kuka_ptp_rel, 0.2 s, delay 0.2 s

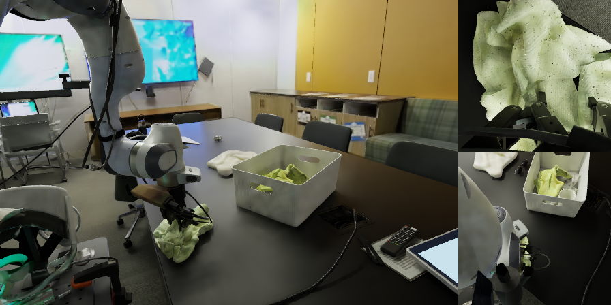R joints 31 32 3 -136 -10 169 14, 395 283 34, 0 0 -100, -48 88 0, 41. Camera 269 -441 505, 38 88 -29, 91 -41 -5

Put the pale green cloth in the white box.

PTP_REL {A1 -1.59, A2 -4.68, A3 1.73, A4 -0.27, A5 1.41, A6 -4.39, A7 -1.33}
GRIP(0.7)
